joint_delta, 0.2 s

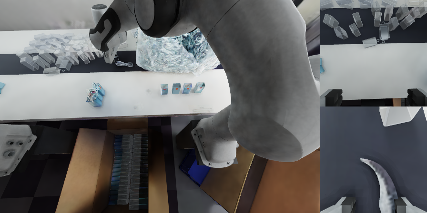R joints 33 70 17 -62 -13 136 10, 549 85 13, 1 17 -99, 99 -12 -2, 43. L joints -1 -39 0 -158 -1 119 46, 327 467 326, 0 -1 -100, -2 -100 1, 78. Camera -76 -224 523, 41 -1 -91, -4 -100 0

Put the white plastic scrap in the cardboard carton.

R504499496504496503503496
